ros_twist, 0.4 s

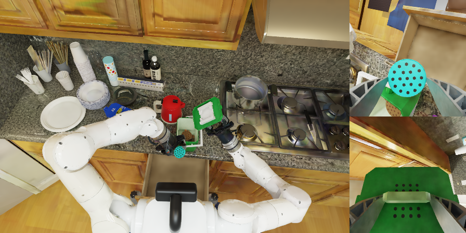R 474 -153 264, 47 64 60, 1 68 -73, 64. L 336 -13 139, -3 -47 -88, -26 86 -45, 59. Camera -104 6 1113, 55 1 -83, 3 -100 1

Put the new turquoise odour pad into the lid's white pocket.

right_twist: {linear: {x: 0.009, y: 0.017, z: 0.002}, angular: {x: 0.03, y: -0.03, z: 0.00}}
right_gripper: {position: 0.023}
left_twist: {linear: {x: 0.038, y: -0.018, z: 0.104}, angular: {x: -0.13, y: -0.07, z: -0.05}}
left_gripper: {position: 0.018}
